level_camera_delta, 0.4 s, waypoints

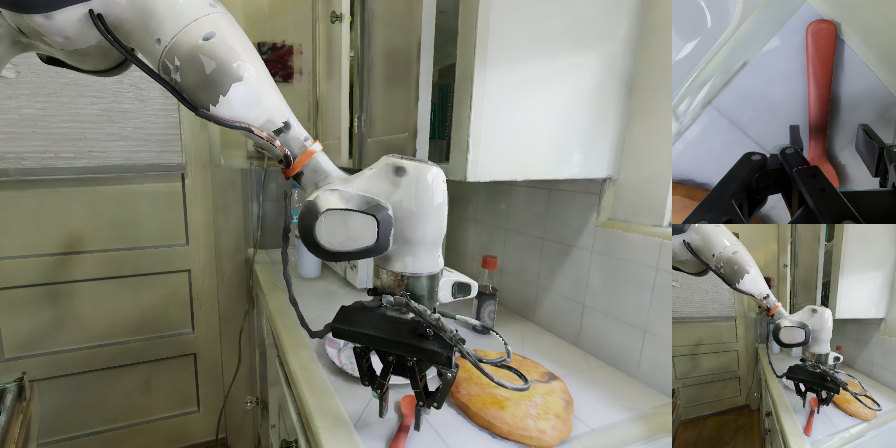R 91 353 434, -1 100 0, -89 -1 46, 45. Camera 376, 0 20 98, 100 0 0

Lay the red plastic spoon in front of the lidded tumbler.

R504521500499500500501
